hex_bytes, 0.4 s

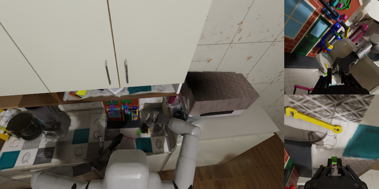R 25 1174 556, -38 92 -5, 25 5 -97, 12. L -140 1079 477, 55 -4 83, 57 -70 -42, 18. Camera 1231, 2 77 63, 100 -2 0

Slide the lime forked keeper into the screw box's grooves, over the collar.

6C5775672A6B8A1C5EFFF800800800800800800BFB
